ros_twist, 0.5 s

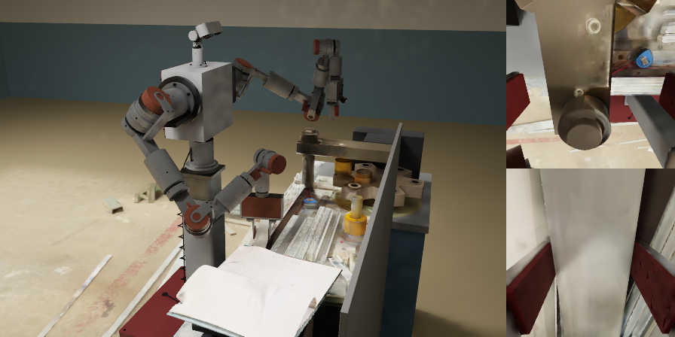R 339 -221 59, 0 0 -100, 98 20 0, 48. L 463 392 373, 3 -2 -100, 0 -100 2, 84. Camera 860 -1740 902, -32 88 -34, 94 34 0

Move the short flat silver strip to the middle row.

right_twist: {linear: {x: 0.142, y: 0.139, z: 0.027}, angular: {x: 0.00, y: 0.01, z: -0.30}}
right_gripper: {position: 0.005}
left_twist: {linear: {x: 0.000, y: 0.000, z: 0.000}, angular: {x: 0.00, y: 0.00, z: 0.00}}
left_gripper: {position: 0.084}
